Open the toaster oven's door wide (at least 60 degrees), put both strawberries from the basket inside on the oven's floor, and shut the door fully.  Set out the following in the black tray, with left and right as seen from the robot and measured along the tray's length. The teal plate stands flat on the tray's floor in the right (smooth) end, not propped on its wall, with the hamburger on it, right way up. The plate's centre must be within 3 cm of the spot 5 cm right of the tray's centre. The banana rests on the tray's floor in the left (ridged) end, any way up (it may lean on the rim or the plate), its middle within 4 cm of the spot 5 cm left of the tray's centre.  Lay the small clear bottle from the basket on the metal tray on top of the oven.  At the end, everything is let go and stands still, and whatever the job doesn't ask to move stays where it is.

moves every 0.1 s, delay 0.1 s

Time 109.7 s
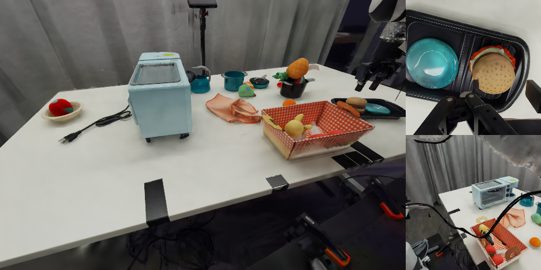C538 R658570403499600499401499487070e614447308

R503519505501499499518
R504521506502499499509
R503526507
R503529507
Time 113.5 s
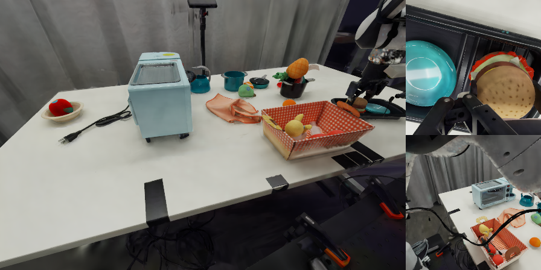C538 R659586404500600500401500486064e617455315

R499500498500500500460
R499500498500500500460
R499500498
R499500498
hold
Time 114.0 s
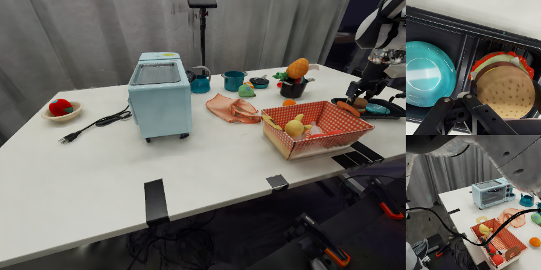C538 R659586404500600500401500486064e617455315

hold
R510485502
R519469504
R533465506
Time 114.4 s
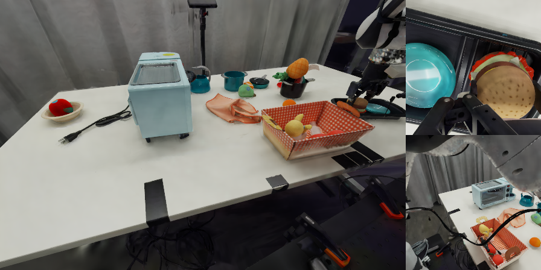C538 R659585404500600500401500486064e617454314

R544466508
R547474509
R551487510
R550497511
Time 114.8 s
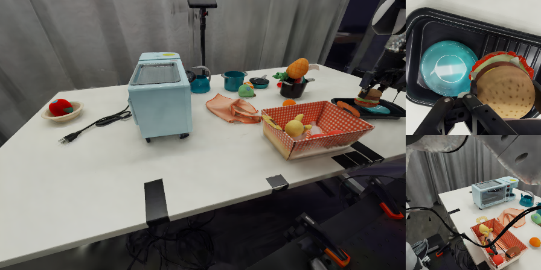C538 R670576404499600501401500487064e620453313

R547505514
R536508514
R526516514
R517520513
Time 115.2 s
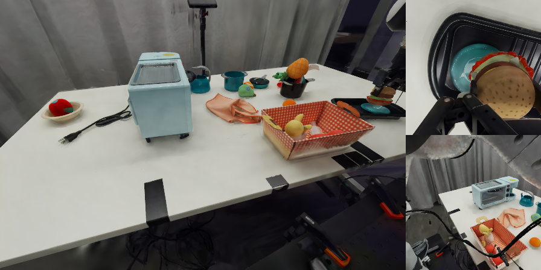C538 R681576404500600501401500487064e624456314

R513521512
R511520512
R512517512
R512514513
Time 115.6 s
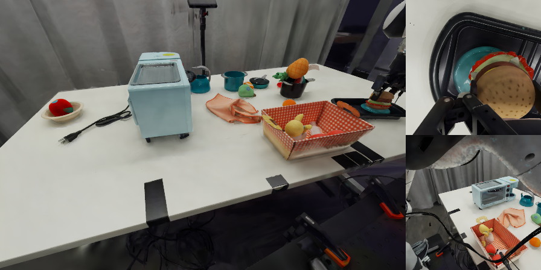C538 R682581404500600499401499486064e625459316

R513512513
R513512513
R512512513
R511511513
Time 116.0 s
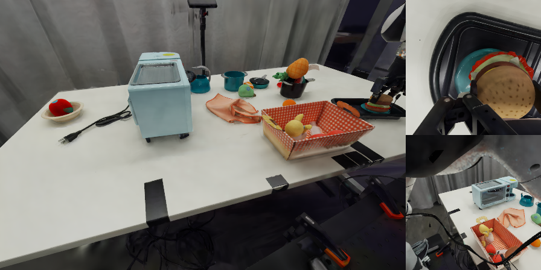C538 R683584405500600498401499486064e626461318

R510509513
R509507512
R509506512
R508505511
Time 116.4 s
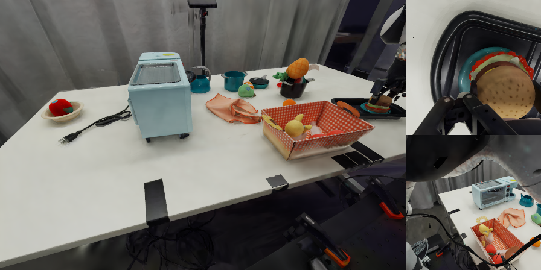C538 R683585405500600499401499486064e627462318

R508505511
R508505510
R506504507
R503503505
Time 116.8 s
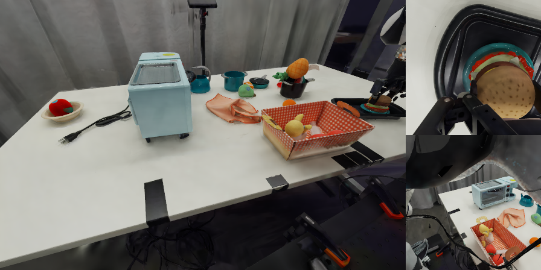C538 R685586407500600500401500486064e628463319

R501502502
R499502500
R499502498
R499502498
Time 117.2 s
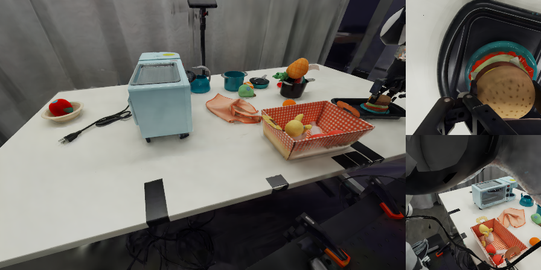C538 R686586408500600501401500486064e628464319

R498502498
R499502498
R499502498
R499502498
R499502498
R499502498
R499501498499500500517
R499501498499500500517
R498477497499501500517
R497452497499502500510
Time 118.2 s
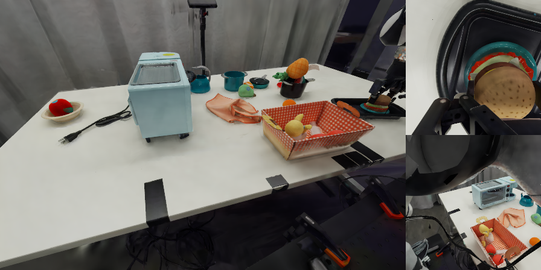C538 R685587408500600500401500486080e628463319

R488428493500505500500
R477412487500508500500
R479427485500507499500
R466437475499509499500
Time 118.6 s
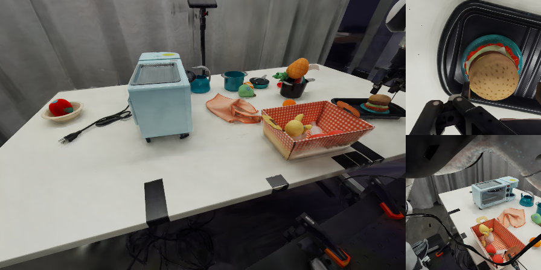C538 R682571409499600502401499489080e625458315

R455448466498511499500
R450459462498515499500
R449464461498518499500
R451467461499519498500
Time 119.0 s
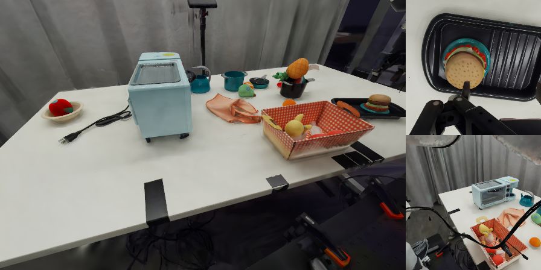C538 R669562404498600500400498500080e619448307

R468473468500515498500
R469477469501514498500
R468479469501515498500
R463480468501516498500
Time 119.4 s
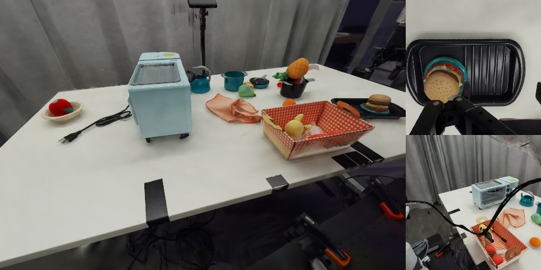C538 R658558398498600499401498514080e614441300

R469481473501513498500
R466482473502513498500
R465483472502514498500
R461484470502515498500
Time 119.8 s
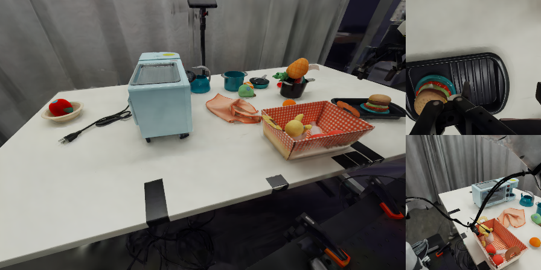C538 R647557392499600498403499526080e610437293

R468485474502512498500
R466485473502511499500
R464486473502512499500
R460487471502513499500
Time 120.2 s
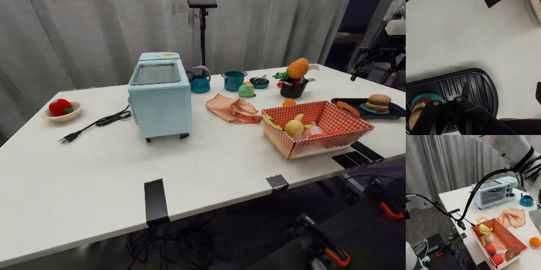C538 R637556387499600498407499536080e608434287

R467487475502511498500
R465488475503511498500
R464488474503511499500
R460489472503512499500
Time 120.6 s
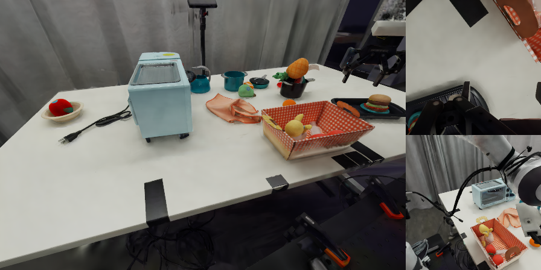C538 R626556382499600498411500545080e606432281

R467488475502510499500
R466488475502511499500
R465488474503512499500
R461489473503513499500
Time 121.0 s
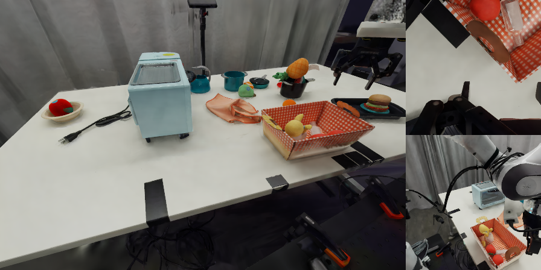C538 R615556376499600498415500553080e604430275

R468489476503510498500
R467489475503510498500
R466490475502511499500
R462490473502513499500
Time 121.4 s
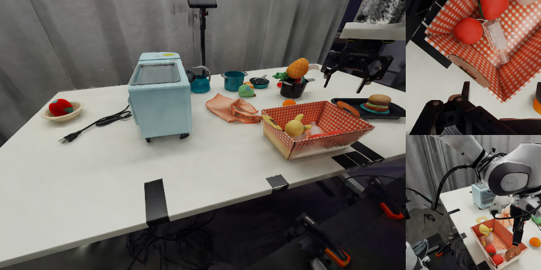C538 R604556371499600498420501561080e603429270

R470490477503511499500
R468490477503511499500
R466490476503512499500
R462491474503513499500
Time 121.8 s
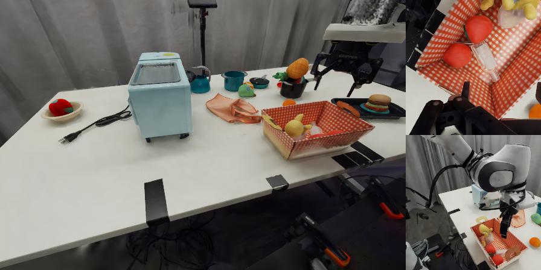C538 R593556366500600498427501568080e601428265

R469491477503511500500
R467492477503512500500
R466493476502514501500
R463494476502515501500
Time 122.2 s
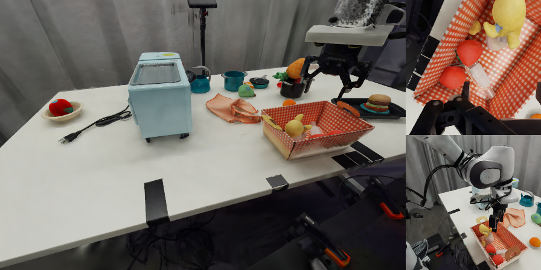C538 R583556360501600498433502575080e600428261

R467493478502513501500
R472496481502511501500
R478498483503510501500
R483500486503509501500
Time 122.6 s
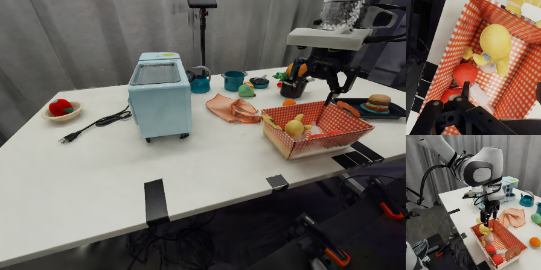C538 R573557356501600498441502580080e599428259

R485500487502507501500
R488499488502506501500
R489498490502506501500
R490498491502506501500
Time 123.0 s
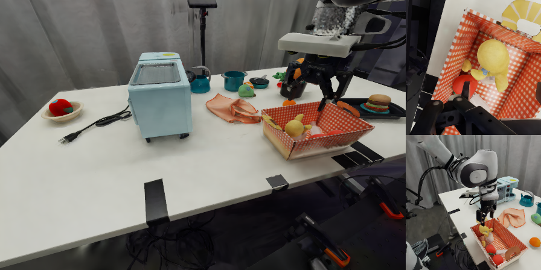C538 R569559353501600498444502583080e598428259

R490498492502505501500
R490498492502505502500
R491498493502505502500
R494497494501505501500
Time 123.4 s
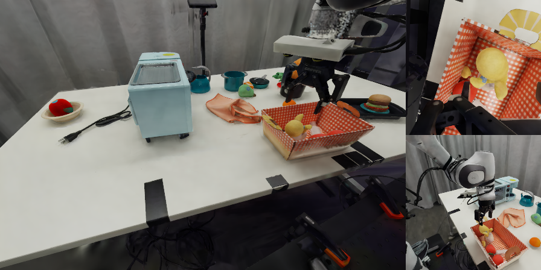C538 R567560352501600499446501584080e598428259

R496497495501504501500
R497496496501503501500
R498496496501503501500
R498496496501503501500
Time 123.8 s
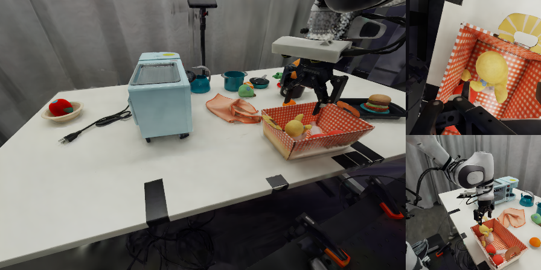C538 R566560352501600499446501584080e598428259

R498496496501503501500
R499496497
R500495497
R501495498
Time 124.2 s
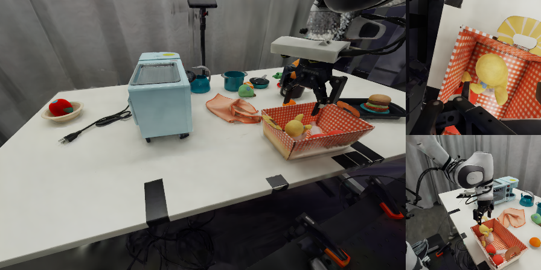C538 R565560351500600499448501585080e598428258

R502496499
R502498499
hold
hold
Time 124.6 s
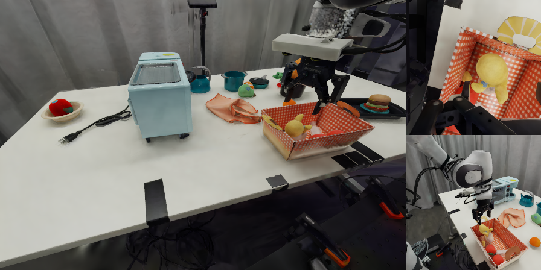C538 R566558351500600500449500586080e598428256

hold
hold
hold
R499515501500499500492
R499526501500499500492
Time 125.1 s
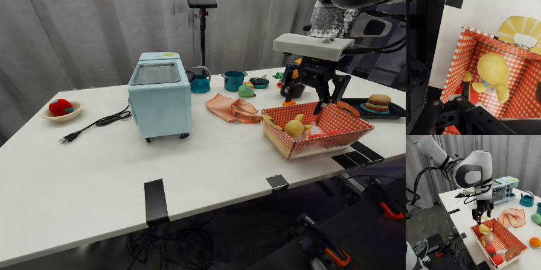C538 R566559350500600500449500586078e598428257

R499534501500498500494
R499536501
R499532502
R499526503
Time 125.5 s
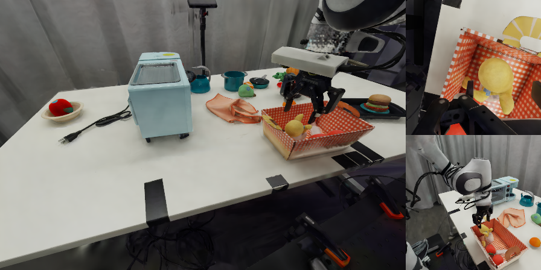C538 R566567350499600501449499586072e597428262

R499518504
R500515504
R500513504
R500513504
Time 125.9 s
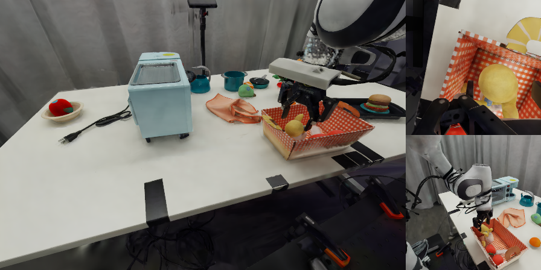C538 R566572350499600500448499586072e596429267

R501513503
R501514503
R501514503
R501511503
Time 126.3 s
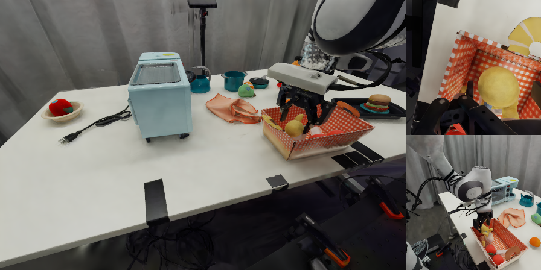C538 R565574350499600500448499585072e596429269

R501508503
R502505503
R502504503
R501503503
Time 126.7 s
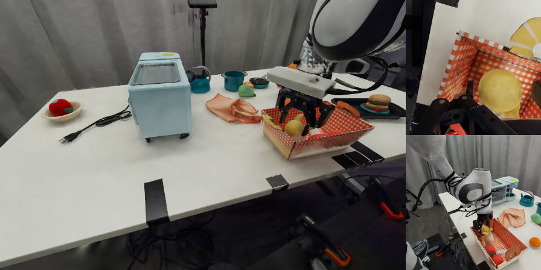C538 R565576350499600500447499585072e595429271

R501502503
R500501503
R500500503
R499500502
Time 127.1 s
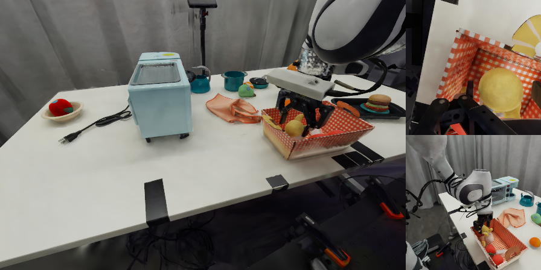C538 R566576351500600500447500585072e595430272

hold
hold
hold
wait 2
R500499499499500500460
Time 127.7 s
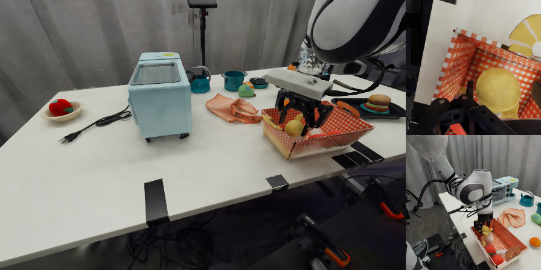C538 R566576351500600500447500585072e595430272

R500499499499500500460
R500499499499500500460
R501500499499500500460
R501500499499500500460
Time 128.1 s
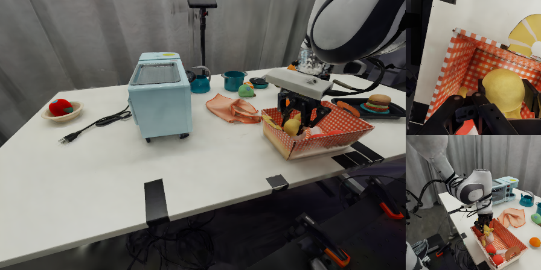C538 R566576351500600501447499585044e595430272

R501500499499500500460
R501500499499500500460
R501500499499500500460
hold
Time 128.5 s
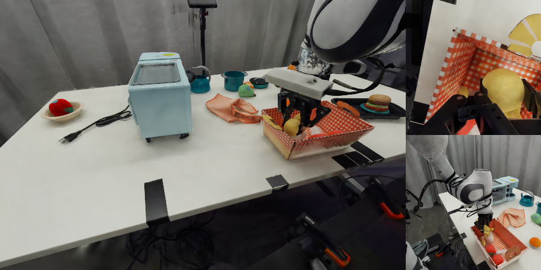C538 R566576351500600500447500585044e595430272

hold
hold
hold
R500479500
R500458500
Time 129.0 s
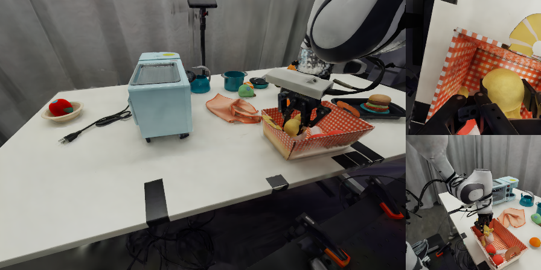C538 R566576351500600499447501585044e595429270

R500438500
R500424500
R500419498503499501490
R501420496503499501490
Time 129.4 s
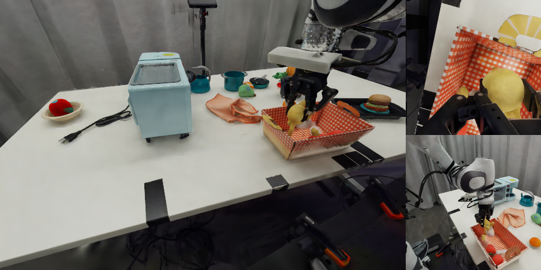C538 R566559352501600498448503585044e597428260

R501443495
R500466496
R499486496
R499497497
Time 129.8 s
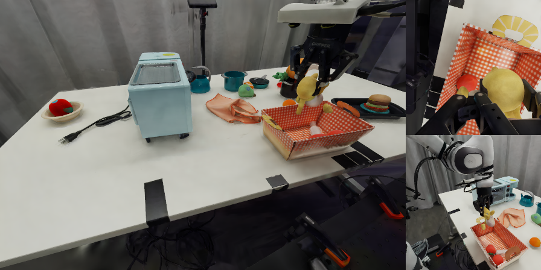C538 R566545351501600500448501585044e599428249

R498500497
R498500498
R498500498
R499500498
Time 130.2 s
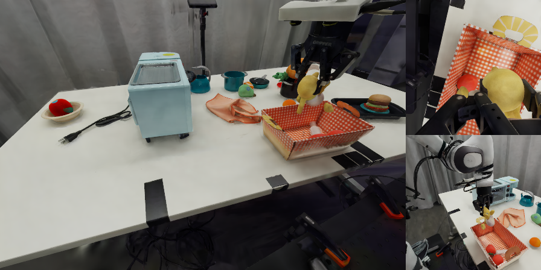C538 R566545351500600499447501585044e600428248

R499500498
hold
hold
hold
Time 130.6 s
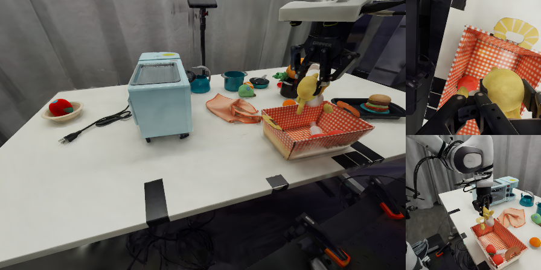C538 R566545351500600499447501585044e600428248

hold
hold
hold
hold
hold
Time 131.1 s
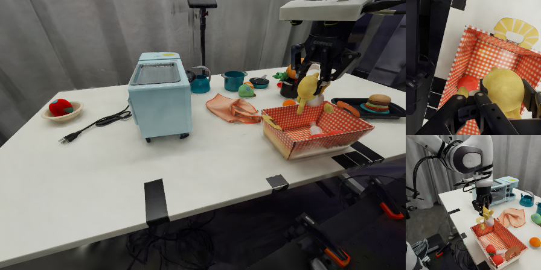C538 R566545351500600500447500585044e600428247

hold
hold
hold
R510494509500501500490
R521488517
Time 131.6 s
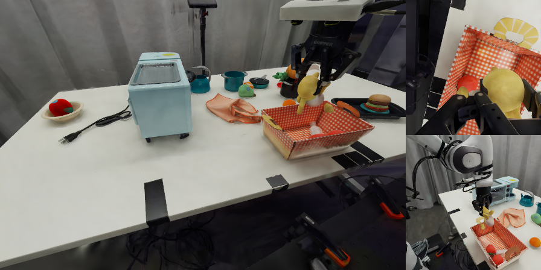C538 R566545351500600500447500585043e600428247

R530482524500502500490
R538482530
R543486532499502498490
R545490532498502497490
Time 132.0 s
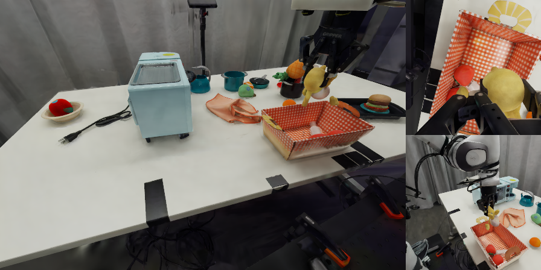C538 R574540358497600502450496586043e601428248

R535496525497501496490
R534499526497501496490
R536500528496501496490
R541499532496501497490
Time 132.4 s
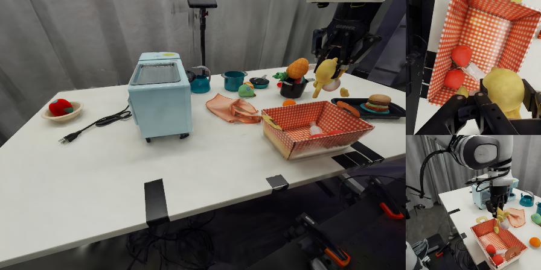C538 R584539364497600503452496587043e601428252

R535500527496501497490
R537500528496501497490
R538500529496501497490
R541500531496501496490
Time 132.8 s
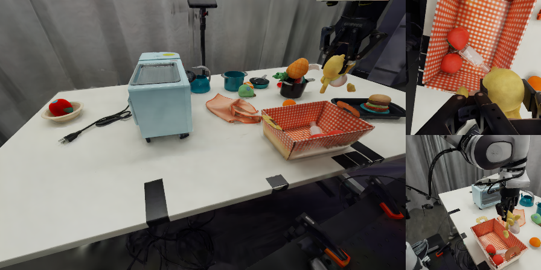C538 R593538371497600503453496588043e602428258

R535500526496500496490
R536501527496500497490
R538501528496501497490
R543501531496501497490
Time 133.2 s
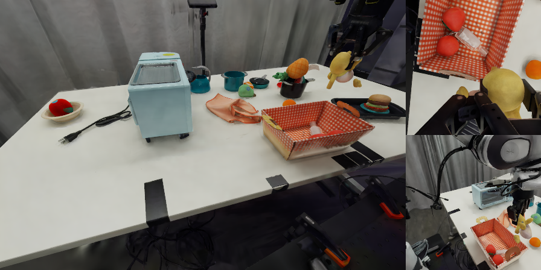C538 R602538378497600503455496589043e603428264

R536502526496501497490
R537504527496501497490
R538506528496501497490
R542507530496501497490
